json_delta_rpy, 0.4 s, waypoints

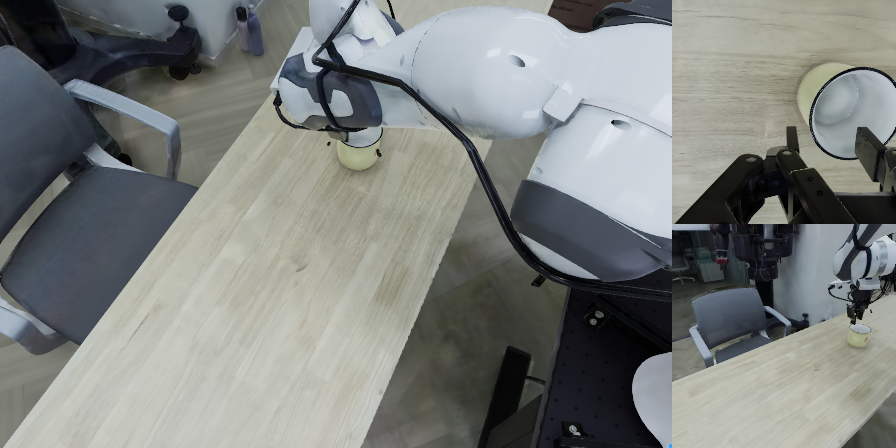R 632 -268 145, 0 -15 -99, 1 -99 15, 47. Camera 393 349 893, 20 -47 -86, -92 -40 0

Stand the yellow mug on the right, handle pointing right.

{"arm": {"position": {"x": -2.9, "y": 4.9, "z": 19.2}, "rotation": {"roll": -0.1, "pitch": 0.4, "yaw": -0.1}}}
